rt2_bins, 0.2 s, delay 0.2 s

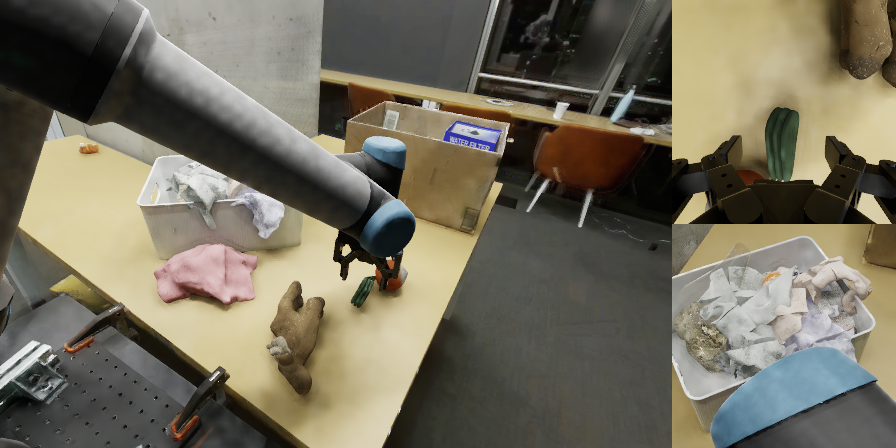R 595 -216 68, -5 -1 -100, -21 98 0, 74. Camera 94 -417 549, 73 41 -54, 53 -85 7

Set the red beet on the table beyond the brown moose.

0 128 128 135 128 128 128 1
